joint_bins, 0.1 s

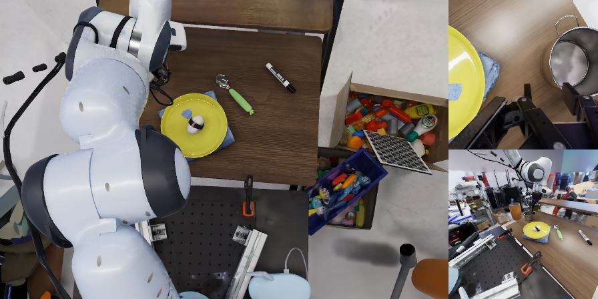R joints 23 41 -12 -98 27 127 26, 597 181 95, -22 20 -95, 52 85 6, 40. Camera 209 -75 1169, 20 3 -98, 8 -100 -1

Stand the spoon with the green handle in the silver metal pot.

125 125 128 121 125 135 112 119
